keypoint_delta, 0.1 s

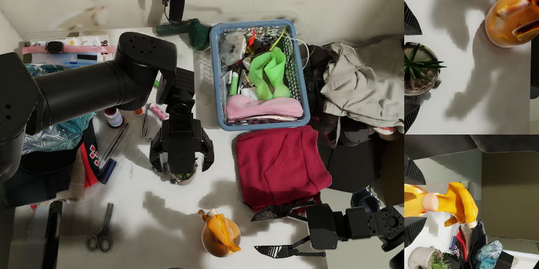R 128 716 40, -96 27 -8, -8 0 100, 44. L -22 812 187, 0 92 -40, -100 -1 -2, 88. Camera 855, 3 95 32, 100 -3 0

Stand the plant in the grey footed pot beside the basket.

R500500500500500496500500505 L500501498542502501462500500
